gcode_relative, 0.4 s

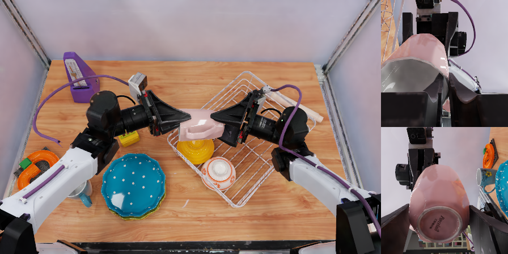R 331 -65 268, 38 93 -1, -3 0 -100, 74. L 326 15 309, 39 -92 -6, 3 -5 100, 6. Camera -14 13 891, 47 -2 -88, 0 -100 2

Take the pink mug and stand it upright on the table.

T1 G91 G1 X-0.7 Y-0.2 Z-0.1 A-0.1 B-0.1 C0.1 S40.2
T2 G91 G1 X-0.6 Y1.1 Z-0.3 A-0.2 B-0.3 C-0.1 S0.0
